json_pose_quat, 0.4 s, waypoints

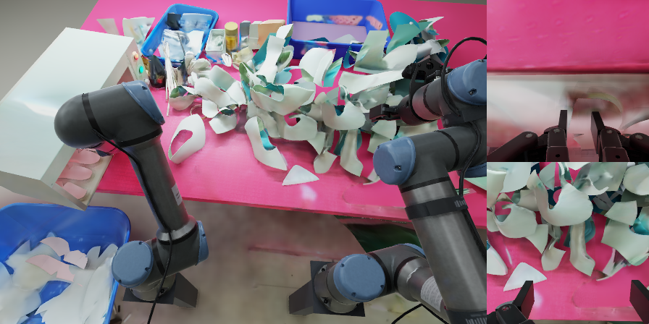R 376 -373 415, 47 -1 -88, -3 -100 0, 88. L 584 612 30, 13 69 -71, -98 19 1, 24. Camera -140 3 1012, 51 2 -86, 6 -100 1
{"right": {"position": [0.376, -0.373, 0.415], "rotation": [0.002, 0.970, -0.014, 0.243], "gripper": 0.088}, "left": {"position": [0.584, 0.612, 0.030], "rotation": [0.293, -0.586, 0.715, 0.244], "gripper": 0.024}}

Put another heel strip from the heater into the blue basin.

{"left": {"position": [0.586, 0.607, 0.037], "rotation": [0.294, -0.586, 0.715, 0.244], "gripper": 0.000}}
